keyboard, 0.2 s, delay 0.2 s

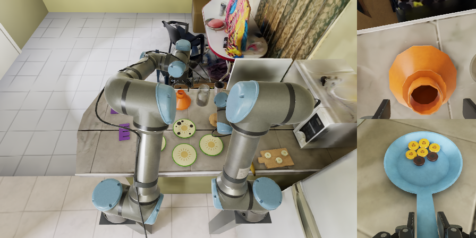R 380 948 686, 56 79 26, 42 0 -91, 32. L 27 883 832, 0 100 0, 99 0 -15, 87. Camera 997, 1 82 57, 100 -1 0

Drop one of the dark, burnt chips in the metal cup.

R> r11 s1 z14
